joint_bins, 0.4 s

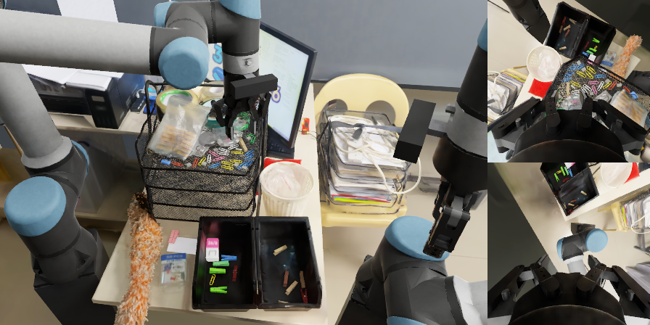R joints -160 -141 105 -49 -90 19, -128 -327 409, 0 -8 -100, 91 -41 3, 85. L joints -191 -95 103 -99 -93 72, 206 -23 291, -5 -3 -100, -49 87 0, 48. Camera -448 -87 794, 73 6 -68, 10 -99 2

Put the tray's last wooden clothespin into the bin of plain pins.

128 128 128 128 128 128 255 128 128 128 128 128 128 143
